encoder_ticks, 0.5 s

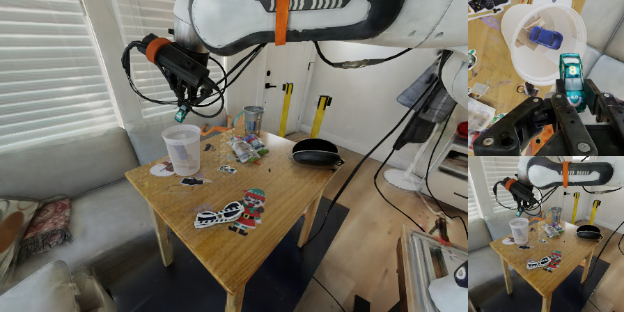R joints 24 33 -15 -57 -4 114 96, 797 158 220, 44 -10 -89, 89 19 41, 26. Camera 384 514 376, 48 -70 -52, -82 -57 1
2322,2429,1876,1397,2004,3344,3137,26

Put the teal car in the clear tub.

2317,2485,1874,1474,1988,3322,3111,0
